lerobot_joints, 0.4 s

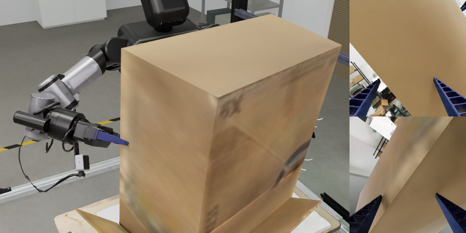R joints -42 -69 -3 -59 -133 61 -13, 571 -379 609, 79 60 -12, -54 60 -59, 103. L joints -27 55 -24 -133 -17 26 51, 482 71 591, 79 -57 22, -39 -75 -53, 103. Camera 1421 -718 1223, -76 41 -50, 48 88 0
{"right_j1.pos": -41.5, "right_j2.pos": -69.2, "right_j3.pos": -3.5, "right_j4.pos": -58.7, "right_j5.pos": -132.7, "right_j6.pos": 61.0, "right_j7.pos": -13.3, "right_grip.pos": 100, "left_j1.pos": -26.6, "left_j2.pos": 55.4, "left_j3.pos": -23.6, "left_j4.pos": -133.1, "left_j5.pos": -17.0, "left_j6.pos": 25.7, "left_j7.pos": 50.6, "left_grip.pos": 100}

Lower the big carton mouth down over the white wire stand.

{"right_j1.pos": -48.0, "right_j2.pos": -70.2, "right_j3.pos": -2.3, "right_j4.pos": -62.7, "right_j5.pos": -129.9, "right_j6.pos": 60.9, "right_j7.pos": -6.5, "right_grip.pos": 100, "left_j1.pos": -32.0, "left_j2.pos": 63.4, "left_j3.pos": -20.3, "left_j4.pos": -135.0, "left_j5.pos": -9.9, "left_j6.pos": 25.8, "left_j7.pos": 48.0, "left_grip.pos": 100}
